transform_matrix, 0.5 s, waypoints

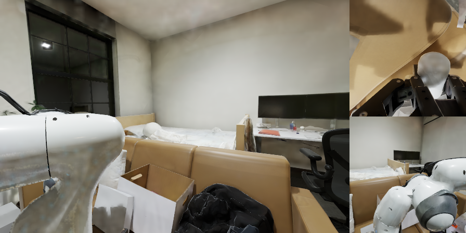R 355 631 37, 31 24 -92, -58 81 1, 26. Camera -121 -304 721, 90 44 -8, 44 -90 -1
matrix: -0.753 -0.582 0.308 0.355 -0.532 0.813 0.235 0.631 -0.388 0.013 -0.922 0.037; gripper: 0.026

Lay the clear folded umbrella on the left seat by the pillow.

matrix: -0.748 -0.585 0.314 0.356 -0.517 0.810 0.277 0.642 -0.416 0.045 -0.908 0.009; gripper: 0.000
